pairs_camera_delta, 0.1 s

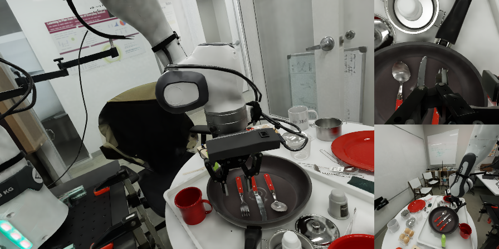R 124 159 506, 20 93 31, -98 20 5, 49. Camera 510, -28 -90 -35

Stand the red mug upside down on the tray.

position x=-30 y=-5 z=+29 rotation rx=-4.5 ry=-12.8 rz=-3.6 grip=-6
